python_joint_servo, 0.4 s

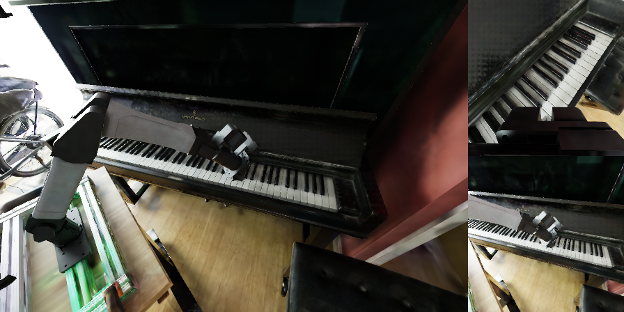R joints -22 134 99 -17 0 0, 512 -206 24, 57 -23 -79, -37 -93 1, 0. Camera 229 -495 537, 48 54 -69, 72 -69 -4
arm.servo_j([-0.381, 2.335, 1.719, -0.295, -0.001, -0.008])
arm.gripper.move(0.000)

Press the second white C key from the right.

arm.servo_j([-0.381, 2.388, 1.722, -0.307, -0.002, 0.001])
